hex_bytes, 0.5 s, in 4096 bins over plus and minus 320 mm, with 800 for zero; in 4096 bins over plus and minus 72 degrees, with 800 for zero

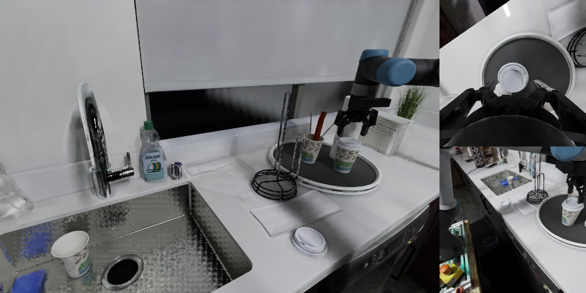R 526 281 778, 5 100 3, -100 5 -4, 85. Camera 459, 1 41 91, 100 -4 0

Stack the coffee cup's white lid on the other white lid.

7FC800839800800800005
